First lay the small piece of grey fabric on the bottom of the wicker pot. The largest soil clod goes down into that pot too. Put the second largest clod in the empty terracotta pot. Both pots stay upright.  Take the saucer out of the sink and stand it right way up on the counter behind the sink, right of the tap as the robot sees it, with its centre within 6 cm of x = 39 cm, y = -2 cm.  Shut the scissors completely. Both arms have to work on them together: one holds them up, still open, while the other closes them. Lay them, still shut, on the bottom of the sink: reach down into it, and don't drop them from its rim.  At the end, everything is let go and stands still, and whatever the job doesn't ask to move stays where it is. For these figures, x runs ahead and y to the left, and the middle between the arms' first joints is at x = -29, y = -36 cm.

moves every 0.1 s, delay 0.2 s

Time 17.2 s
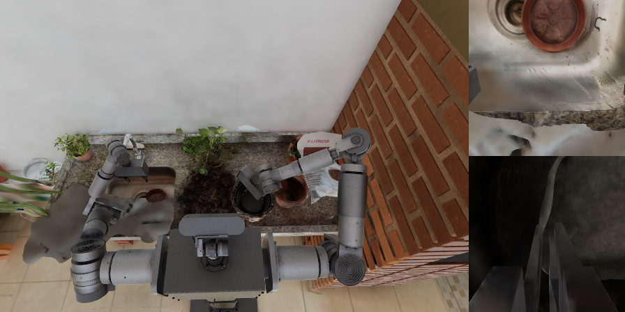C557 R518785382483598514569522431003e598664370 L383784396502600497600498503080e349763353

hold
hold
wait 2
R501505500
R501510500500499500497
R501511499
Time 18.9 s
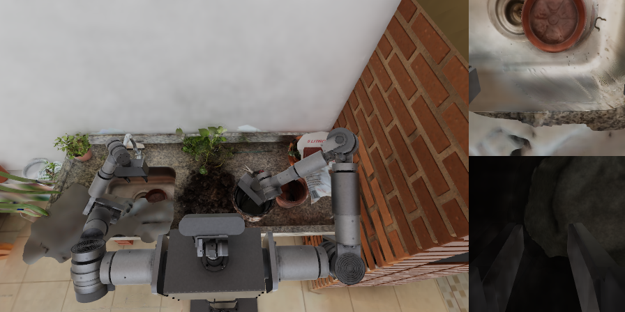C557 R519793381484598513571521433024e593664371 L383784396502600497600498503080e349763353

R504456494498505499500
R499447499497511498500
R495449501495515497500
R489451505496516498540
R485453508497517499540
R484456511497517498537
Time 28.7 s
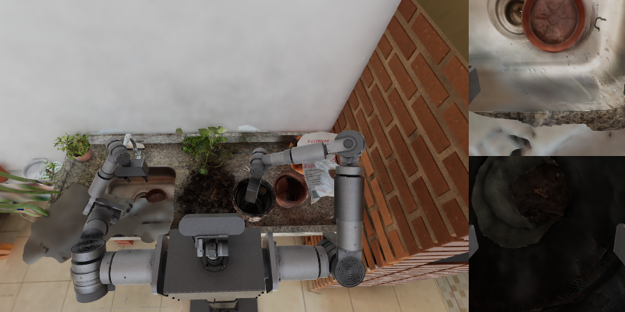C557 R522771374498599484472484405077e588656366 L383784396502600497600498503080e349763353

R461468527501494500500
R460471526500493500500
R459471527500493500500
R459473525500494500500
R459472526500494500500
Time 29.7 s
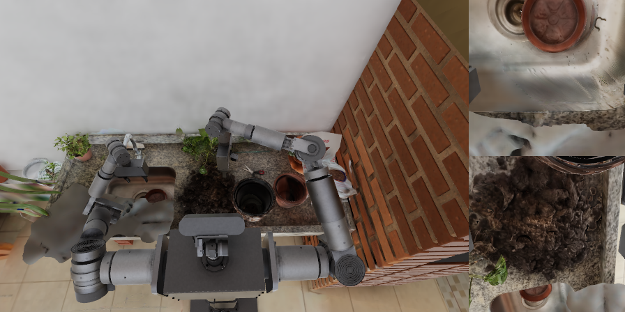C557 R493745394503599485491485401079e560664366 L383784396502600497600498503080e349763353

hold
Re500501501
R500501501500497501500e500501501
R500502501499494501500e500501501
R501502501499492501500e501502501
R499503502500490503500e503502502
R500504502500487503500e504501502
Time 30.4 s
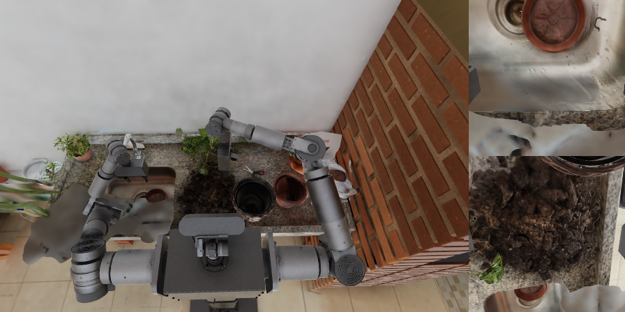C557 R493745394503599484499484401079e560665367 L383784396502600497600498503080e349763353

R501505502500485503500e503502502
R500505502500484504500e504503503
R501505503500482504500e505503503
R501506503500480504500e504503503
R500507503500479505500e504504503
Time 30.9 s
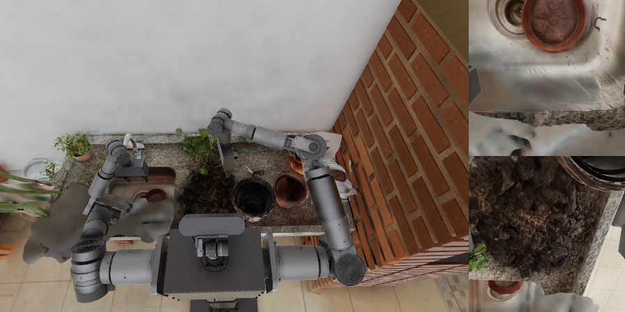C557 R493748395501599485530485406079e561666368 L383784396502600497600498503080e349763353

R500507503500478505500e505504504
R501507504501478505500e505504504
R500507503501477505500e505504504
R501507503500476505500e504505504
R500507503500476505500e504505504
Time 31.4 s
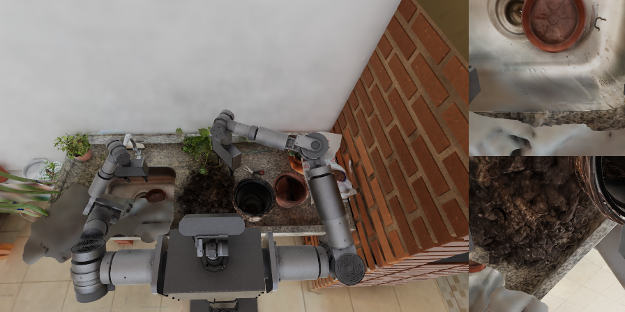C557 R493751397498599486568491428079e564668370 L383784396502600497600498503080e349763353

R500507503501477505500e505504503
R500507503502477505500e505504503
R501507503502476505500e505504503
R501507502501477505500e505505503
R501507503501478504500e504505503
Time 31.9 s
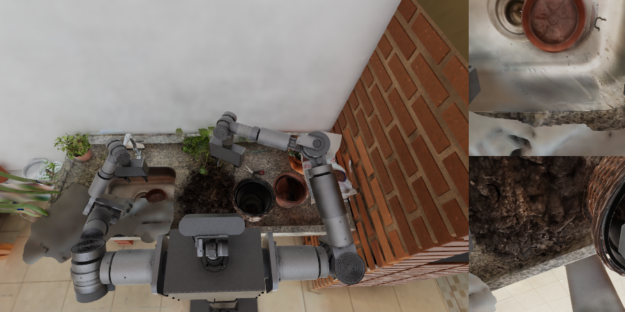C557 R492755399494599486596501471079e566670372 L383784396502600497600498503080e349763353

R500507503502479504500e503504503
R499506502502480504500e504504503
R501505501501481504500e505504503
R500505501501483504500e504503502
R501505502501485503500e504503502
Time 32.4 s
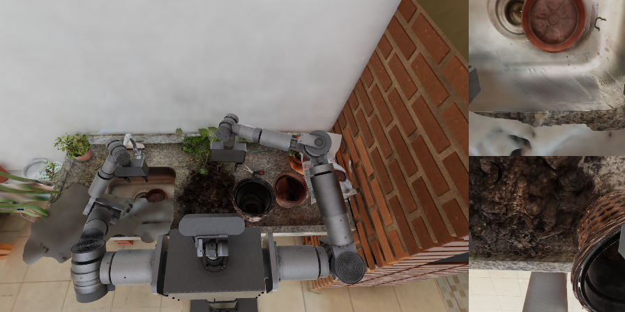C557 R492758400492599487599510511079e568672373 L383784396502600497600498503080e349763353

R501504502501487502500e503503502
R500504501501489502500e503502502
R500503501501491502500e503501501
R500502501501494502500e503501501
R500501500501497501500e502501501
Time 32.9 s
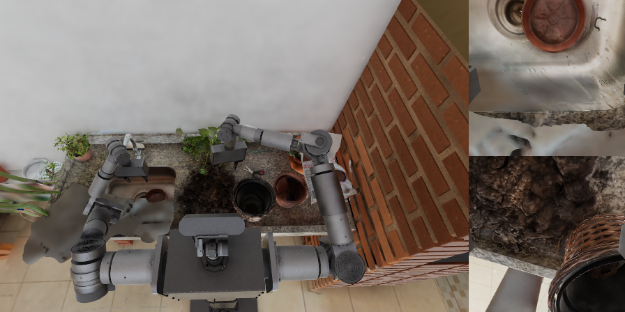C557 R492760400490599487594514532079e569673374 L383784396502600497600498503080e349763353

Re500501500
hold
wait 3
R504526499499495498500e493511504
R514581494498483493500e481533510
R523618485496475490500e471550513
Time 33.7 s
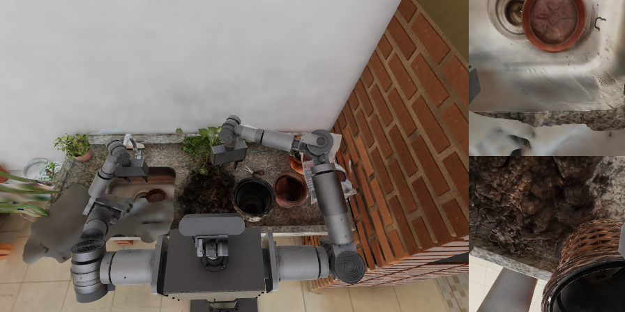C557 R494769401493599487591512541079e567678375 L383784396502600497600498503080e349763353

R521597480496479491500e475543509
R510544487498491495500e488521503
R502510495
hold
hold
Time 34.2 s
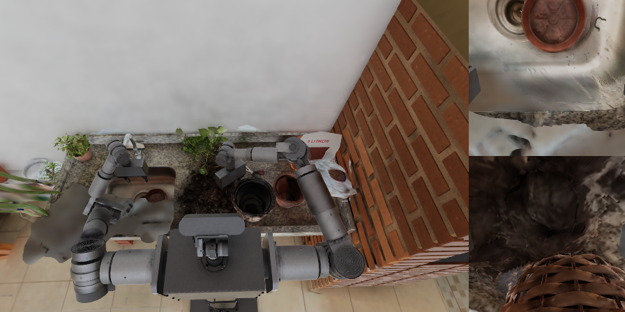C557 R500800396506598483579505560079e561690378 L383784396502600497600498503080e349763353

hold
R498505500500500500490
R497510499500500501490
R497513498e504518505
R499513498e505522505
R499514496
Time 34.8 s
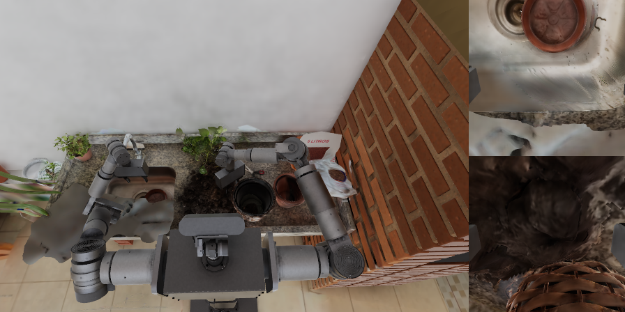C557 R499803397505599485579505560071e561692379 L383784396502600497600498503080e349763353

R500513496
R501511497
R501510498e505517503
R500506499499500500460e505514503
R499503497499500500460
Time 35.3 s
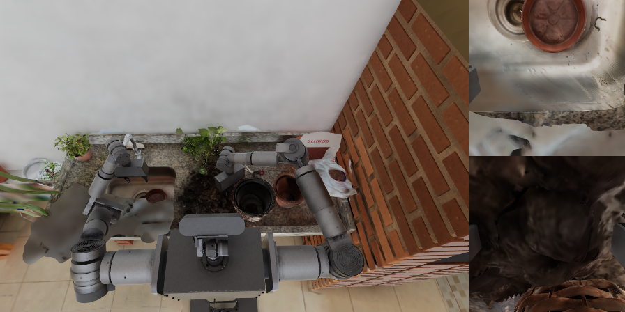C557 R499809396505599485579505561070e562699380 L383784396502600497600498503080e349763353

R500500499500500500460
R500500500500500500460
R500500500500500500460
R500500500500500500460
R501479508500505499490
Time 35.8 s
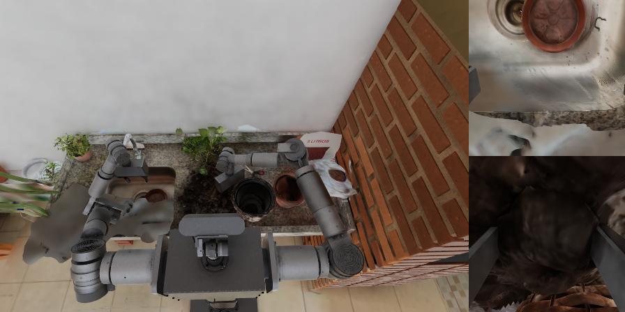C557 R499810395505598483580506560047e563700381 L383784396502600497600498503080e349763353

R502458515500509498490
R503452521502514498490
R505454524502518498490e506483498
R507455525502518498490e505487498
R507455523501518498490
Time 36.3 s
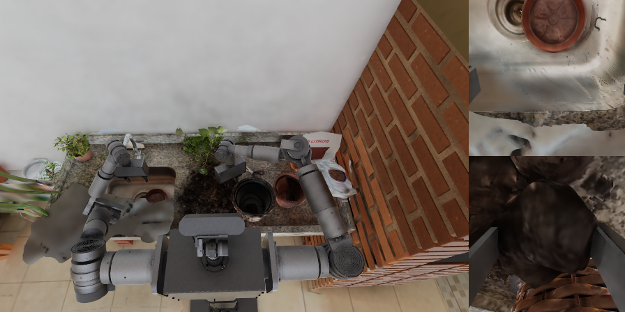C557 R501792402506598483590502544047e563693379 L383784396502600497600498503080e349763353

R510458517502518497490
R512459512502519497490
R517461503502518498490
R521463496504518499490
R529465487504517499490e544468492
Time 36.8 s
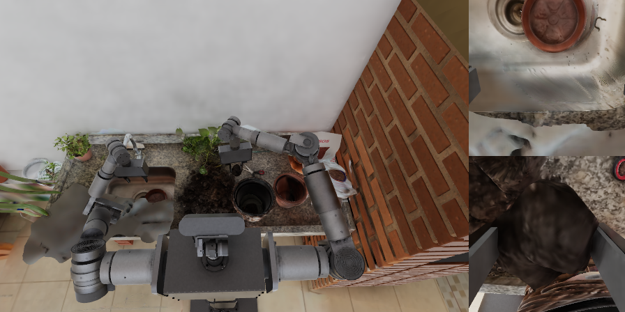C557 R507771409505598483600497509047e570682377 L383784396502600497600498503080e349763353

R534466480504517499490e550466488
R535468475504518500490
R536468473504518499490
R537469472504517499490
R536468472504518499490
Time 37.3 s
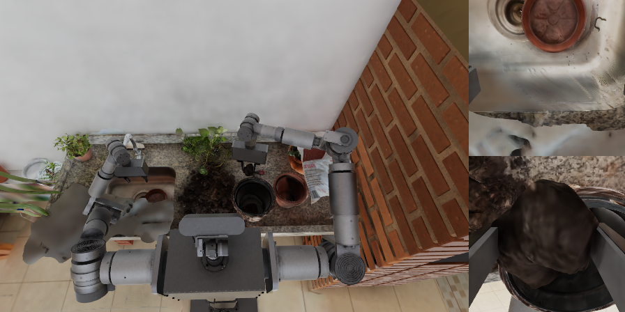C557 R523754397502599488597495475046e591664370 L383784396502600497600498503080e349763353

R537468473504518499490
R536469473505518500490
R536468472505518499490
R536468471504518499490
R535468472505518500490
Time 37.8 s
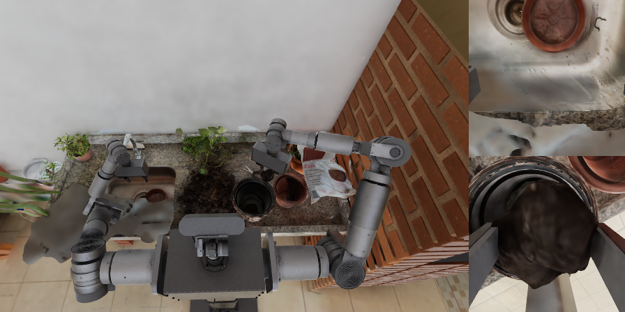C557 R542739382500600494582497443046e612648353 L383784396502600497600498503080e349763353

R535469472505518500490
R520481485503509500490
R505493498
hold
hold
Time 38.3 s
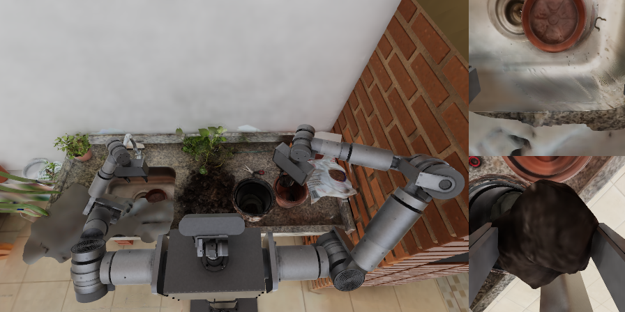C557 R555727372500600499567500426046e625641337 L383784396502600497600498503080e349763353

R501508505500501500490e499501503
R504528517501503500490e498506512
R510553530501504500490e497513522
R518577534500504499490e496519531
R524591530500503499490e495523535
R530596519500500498490e494526535
